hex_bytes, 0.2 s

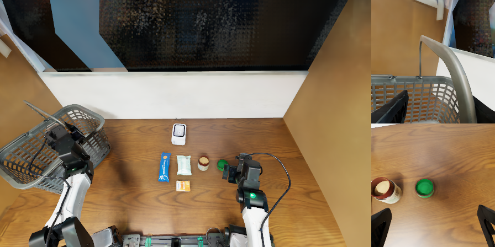R 244 712 322, 11 67 74, 99 0 -15, 97. L -520 529 412, -71 -12 70, 71 -13 70, 59. Camera 916, 0 77 64, 100 0 0

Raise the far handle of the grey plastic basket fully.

80080080080080080000080980880880780880F62D
